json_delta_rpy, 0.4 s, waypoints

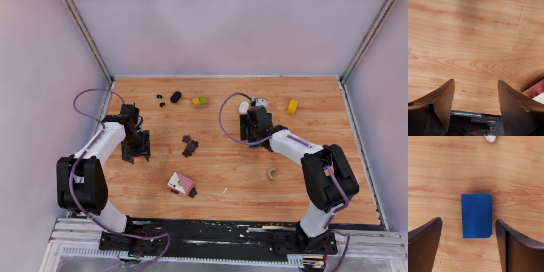R 408 -154 74, 70 7 -71, 9 -100 -2, 68. L 287 288 83, 15 3 -99, 17 -99 -1, 52. Camera -144 -19 973, 51 6 -86, 2 -100 -5

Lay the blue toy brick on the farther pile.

{"right": {"position": {"x": 1.6, "y": -6.0, "z": -4.1}, "rotation": {"roll": -0.2, "pitch": -0.1, "yaw": -0.5}}, "left": {"position": {"x": 0.8, "y": -0.1, "z": 0.2}, "rotation": {"roll": -0.2, "pitch": 0.3, "yaw": 0.6}}}
